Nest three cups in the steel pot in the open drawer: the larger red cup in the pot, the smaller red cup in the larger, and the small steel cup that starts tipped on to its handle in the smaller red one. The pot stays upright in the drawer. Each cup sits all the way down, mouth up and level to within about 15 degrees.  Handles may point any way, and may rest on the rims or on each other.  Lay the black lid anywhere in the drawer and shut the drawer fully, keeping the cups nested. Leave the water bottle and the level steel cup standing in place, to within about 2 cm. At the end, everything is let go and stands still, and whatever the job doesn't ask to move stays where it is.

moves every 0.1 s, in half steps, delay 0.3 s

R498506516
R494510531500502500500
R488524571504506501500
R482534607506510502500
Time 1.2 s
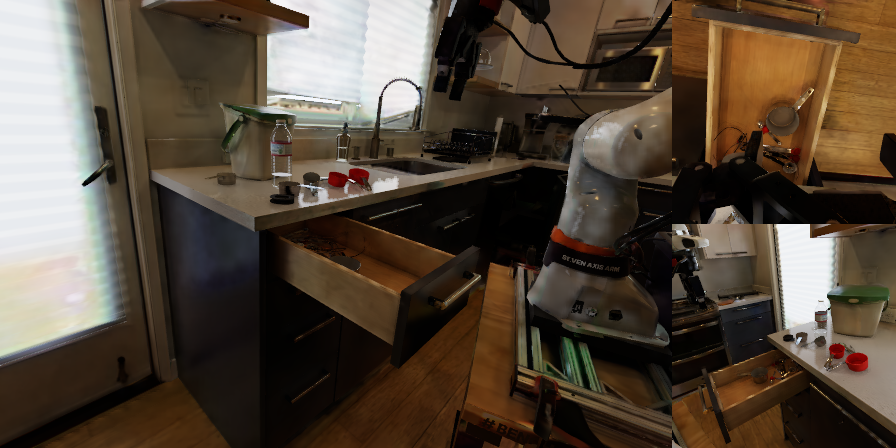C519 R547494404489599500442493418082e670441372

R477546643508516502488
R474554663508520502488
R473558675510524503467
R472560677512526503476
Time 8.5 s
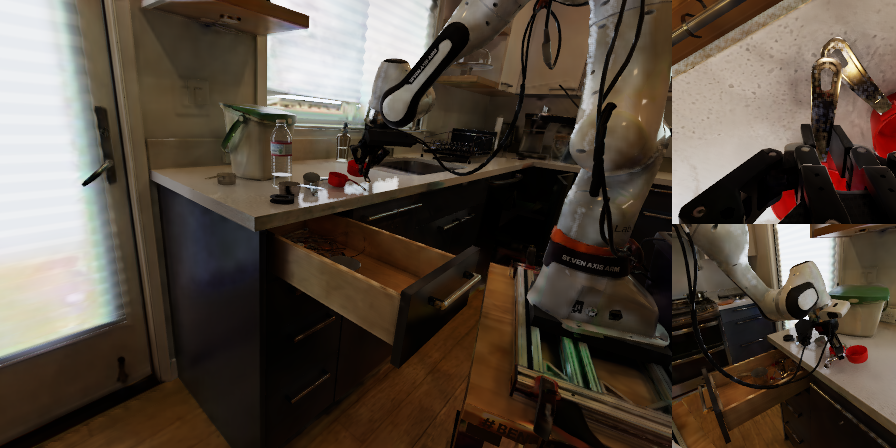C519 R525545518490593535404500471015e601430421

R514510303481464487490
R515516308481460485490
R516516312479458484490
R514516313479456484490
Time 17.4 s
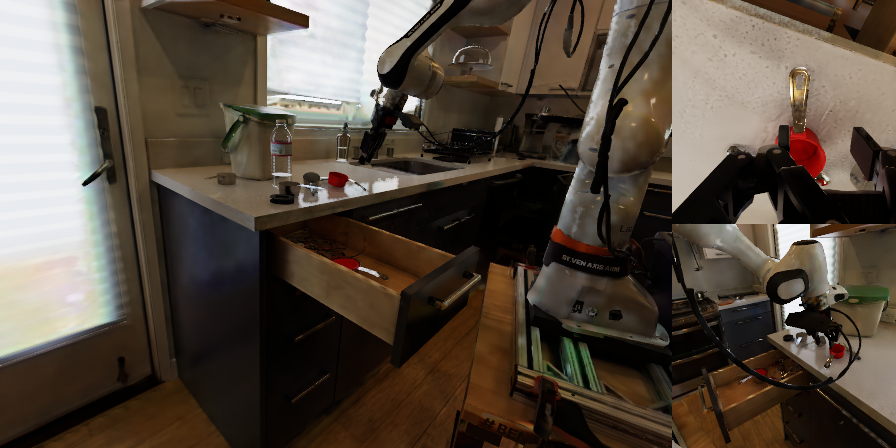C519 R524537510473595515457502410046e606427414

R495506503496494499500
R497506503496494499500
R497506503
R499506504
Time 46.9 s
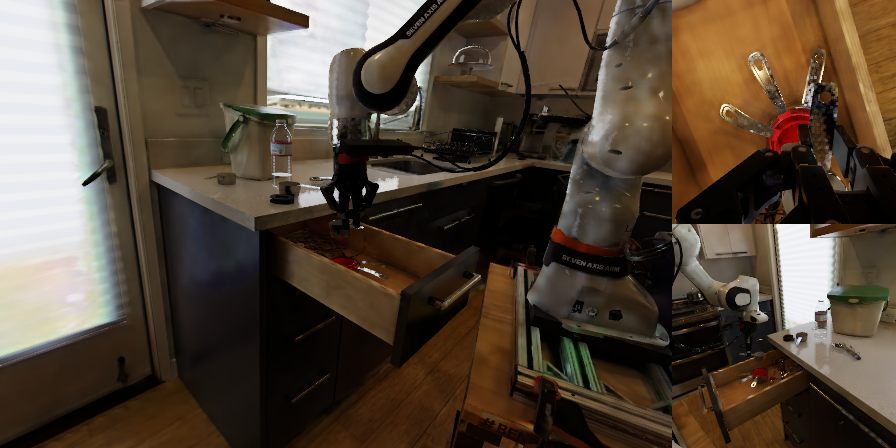C519 R513561419512598486410504456018e599426403

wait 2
R500518500
R502536499502502501490
R503558497504502501490
R502578494506502502490
R500584494
R498582493
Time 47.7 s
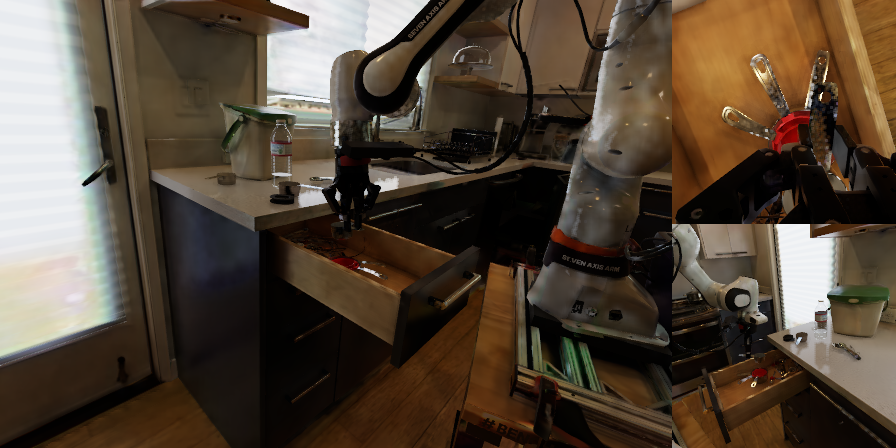C519 R514563419511598486410504457018e598427403

R495572495
R495564497
R494554498
R494550498
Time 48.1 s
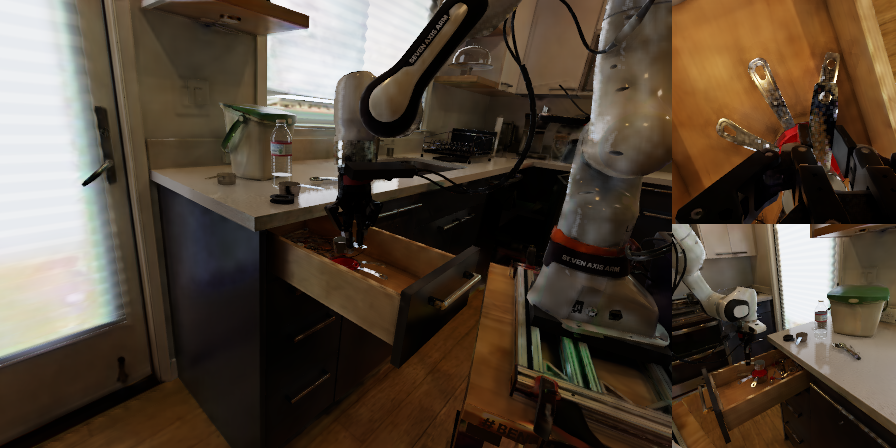C519 R516573418510599488410504458018e594428405

R494544498
R494540498
R494536500
R494534500
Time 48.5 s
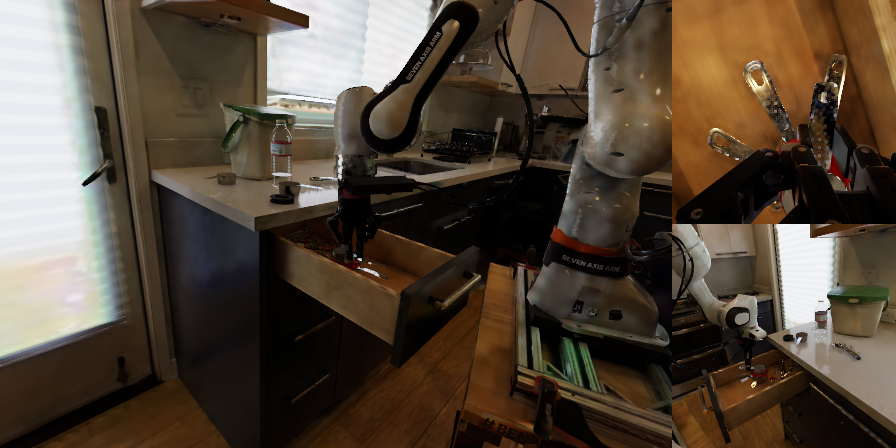C519 R516579417510599487409504458018e590430408

R493528502
R493522502
R493518502
R493516504
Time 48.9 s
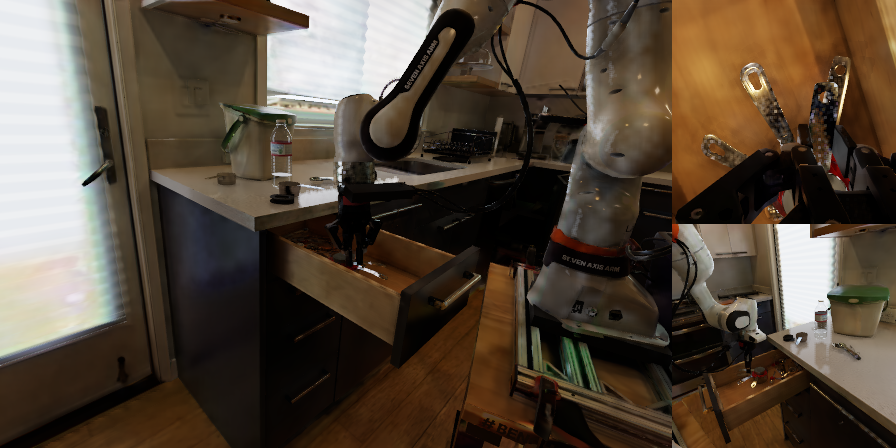C519 R516582417510599487409504458018e589431409

R493516504
R493516504
R493514502
R493510502
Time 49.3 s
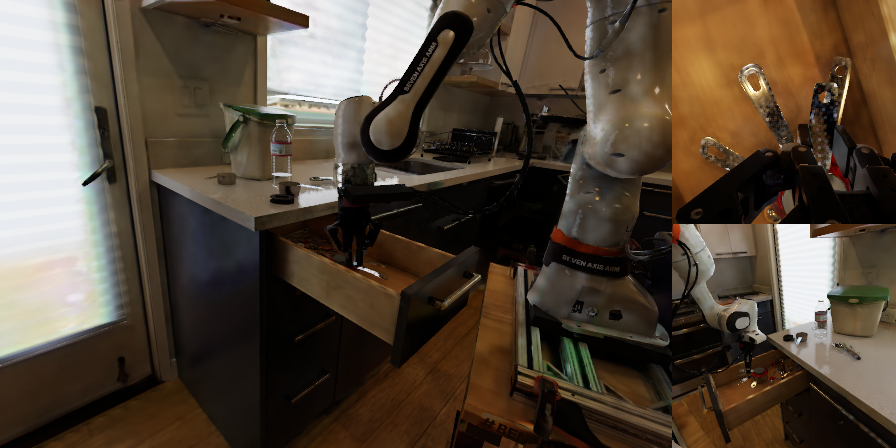C519 R516582417510599488410504458018e588432409

R493506502
R493502502
R495498503
hold
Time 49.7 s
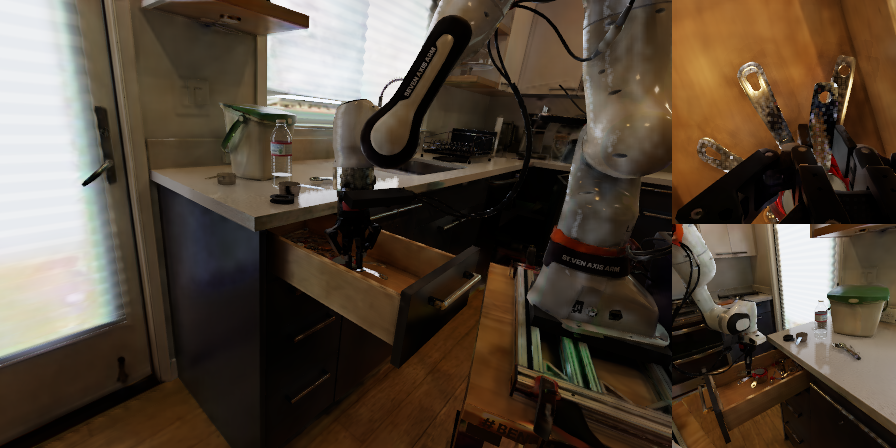C519 R516584417511599489410505457018e587432409

hold
hold
hold
hold
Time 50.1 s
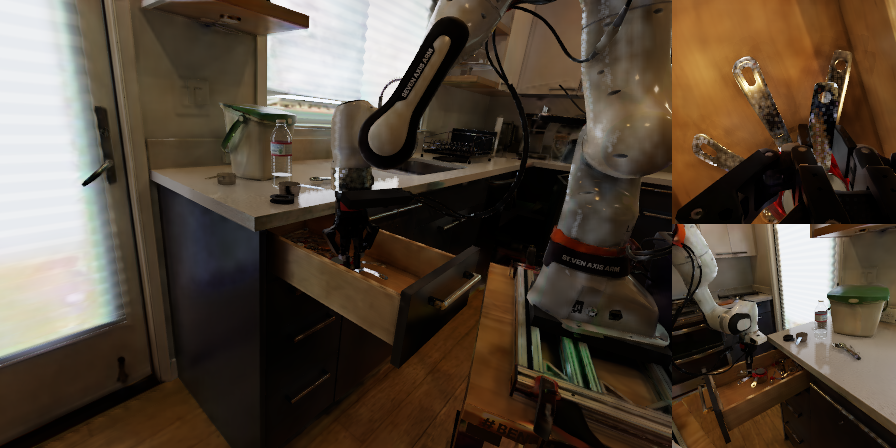C519 R515584417511599489410505457018e586433410

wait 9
R502498499501500498514
R502498499501500498513
R502498499501500498513
R500498500500500500506
hold
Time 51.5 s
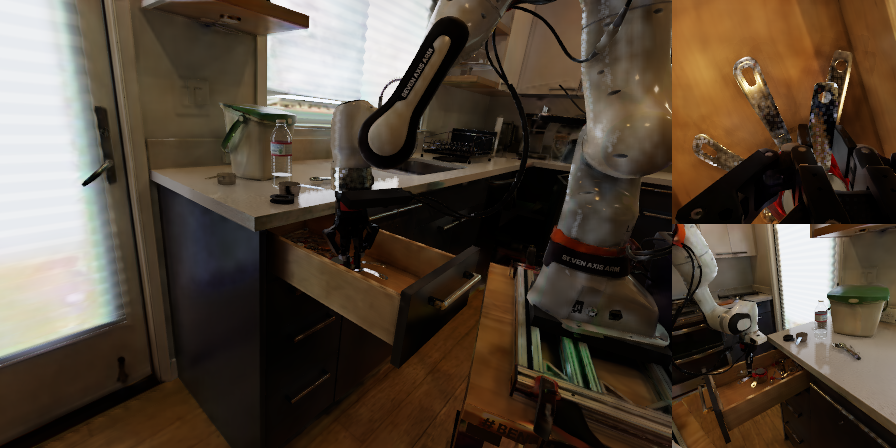C519 R515584417511599489410505457025e586433410

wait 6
R501484498
R501468498
R495428505
R487396509502504501500
R464368528503514503516
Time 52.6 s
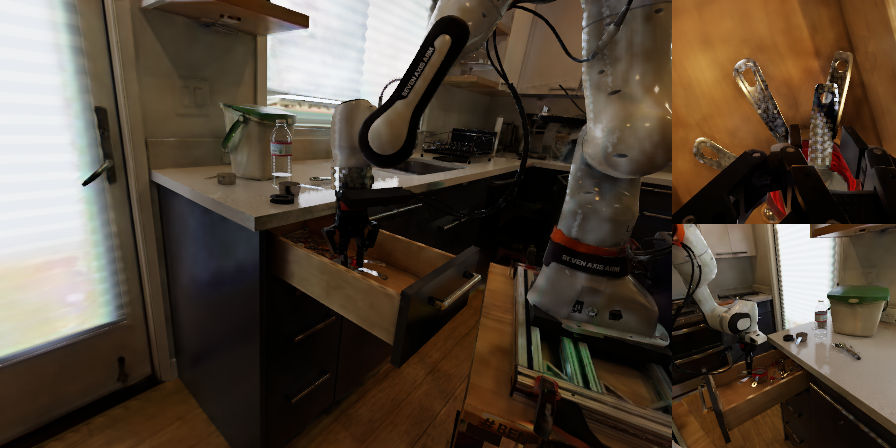C519 R515583417511599489410505457031e588432408

R445356544505526505516
R423370567507538506540
R405390585507546506537
R389422599507552506533
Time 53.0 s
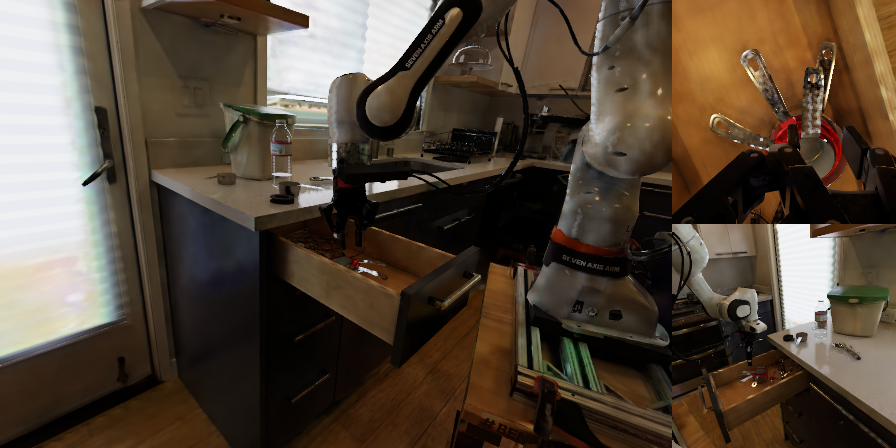C519 R511566421511599491408506461043e594428405

R376448610509554504523
R366470616509554504515
R358484618507552504506
R361494612506544502500
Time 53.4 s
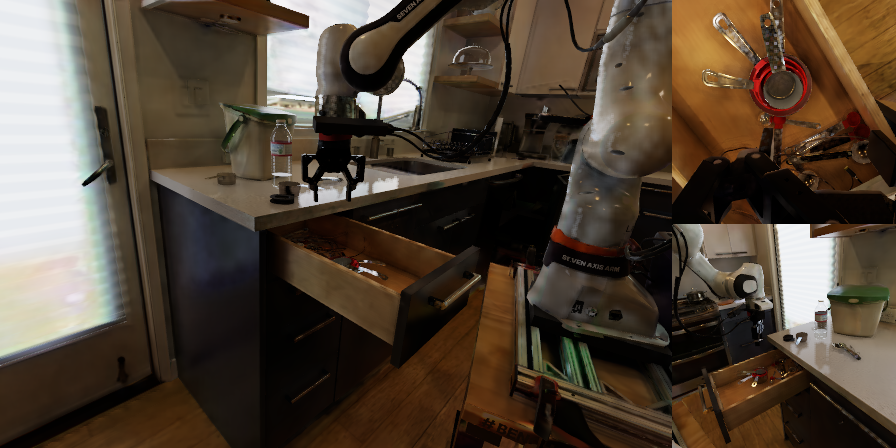C519 R497547434504600495401503486077e596428405

R367498606504538501500
R390506581502526501500
R410512561500516500500
R439518536499508498500
